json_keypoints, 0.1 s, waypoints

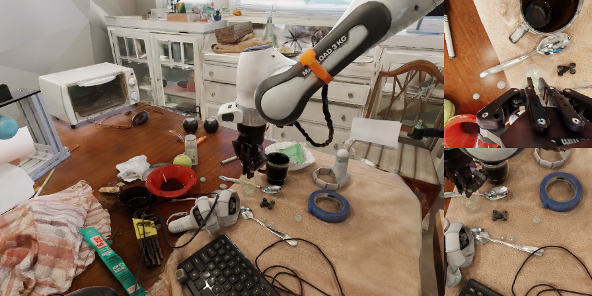R 614 -17 85, 1 0 -100, -92 39 0, 16. Camera 362 541 538, 45 -73 -52, -85 -52 0
{"arm": {"points": [613.5, -18.0, 204.6, 631.0, -24.5, 84.7, 597.6, -10.3, 84.6]}}

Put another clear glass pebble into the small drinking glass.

{"arm": {"points": [610.7, -17.0, 211.0, 620.2, -20.5, 91.0, 601.8, -12.8, 91.0]}}
